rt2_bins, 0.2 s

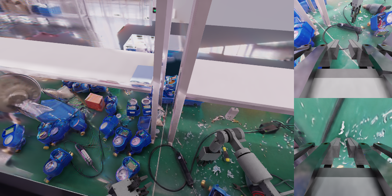R 446 -363 15, 1 0 -100, -1 -100 0, 16. L 306 -7 168, 46 -61 -65, -80 -60 0, 24. Base. Camera 106 -2 954, 71 -1 -71, 0 -100 1

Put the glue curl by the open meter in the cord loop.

0 128 128 128 128 128 128 210 128 128 128 128 128 128 175 128 128 128
